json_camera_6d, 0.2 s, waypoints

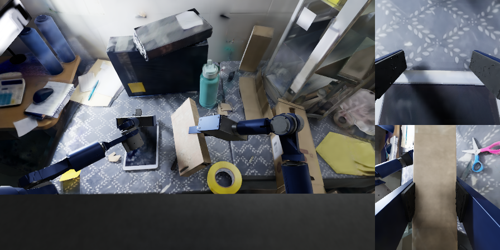R 31 25 668, -66 8 75, 74 26 62, 35. L -228 -29 918, -5 -10 99, 100 -6 5, 86. Base. Head 0 57. Camera 776, 0 -54 -84
{"right": {"position": [0.031, 0.025, 0.668], "rotation": [0.142, -0.963, 0.229, 0.738, 0.257, 0.624], "gripper": 0.035}, "left": {"position": [-0.228, -0.029, 0.918], "rotation": [-0.057, -0.993, -0.103, 0.997, -0.062, 0.046], "gripper": 0.086}, "base": [0.000, 0.000, 0.000], "head": [0.000, 0.995]}

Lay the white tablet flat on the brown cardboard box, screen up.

{"right": {"position": [0.031, 0.025, 0.668], "rotation": [0.140, -0.964, 0.228, 0.742, 0.255, 0.620], "gripper": 0.000}, "left": {"position": [-0.226, 0.008, 0.897], "rotation": [-0.057, -0.993, -0.103, 0.997, -0.062, 0.046], "gripper": 0.086}, "base": [0.000, 0.000, 0.000], "head": [0.000, 0.994]}
